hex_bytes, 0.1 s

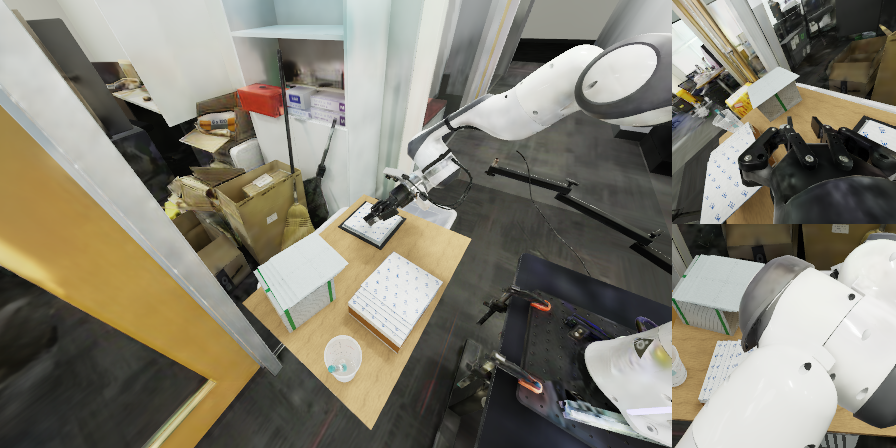R 88 570 590, -82 41 -39, -20 44 88, 40. Camera 753, -4 70 71, 100 5 0

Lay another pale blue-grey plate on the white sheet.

8407C48A28567CCA0E8B6
